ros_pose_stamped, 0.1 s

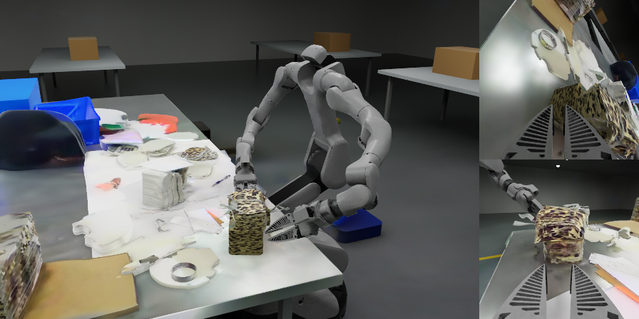R 395 206 58, 29 91 -31, 95 -31 -1, 45. L 440 543 97, 61 -56 -56, 2 -70 72, 19. Camera 965 1685 821, -32 -88 -34, -94 34 0
right_pose: {position: {x: 0.3952, y: 0.2064, z: 0.0577}, orientation: {x: -0.655, y: -0.475, z: -0.474, w: 0.348}}
right_gripper: {position: 0.0453}
left_pose: {position: {x: 0.4399, y: 0.5425, z: 0.0973}, orientation: {x: 0.873, y: 0.134, z: 0.294, w: 0.364}}
left_gripper: {position: 0.0191}

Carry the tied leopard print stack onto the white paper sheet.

right_pose: {position: {x: 0.3951, y: 0.2064, z: 0.0576}, orientation: {x: -0.655, y: -0.474, z: -0.474, w: 0.348}}
right_gripper: {position: 0.0458}
left_pose: {position: {x: 0.4498, y: 0.5448, z: 0.1063}, orientation: {x: 0.870, y: 0.138, z: 0.296, w: 0.369}}
left_gripper: {position: 0.0196}
